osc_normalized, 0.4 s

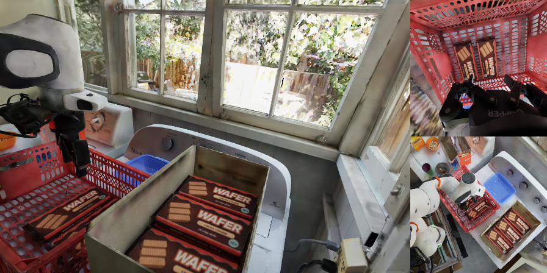R 361 147 164, 0 0 -100, -5 100 0, 88. Camera 240 -392 482, 70 60 -38, 68 -73 11

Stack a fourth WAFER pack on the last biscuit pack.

[-0.031, 0.071, -0.281, -0.004, -0.004, 0.167, -1.00]
